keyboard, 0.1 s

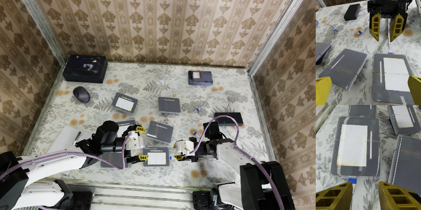R 91 814 271, -84 54 8, -6 -23 97, 30. L -44 756 284, 86 46 20, 13 19 -97, 92. Camera 884, 1 85 53, 100 -1 0

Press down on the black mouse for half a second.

R> d6 r3 w6 q1 l1 L> a11 r1 w11 k1 q2 j2
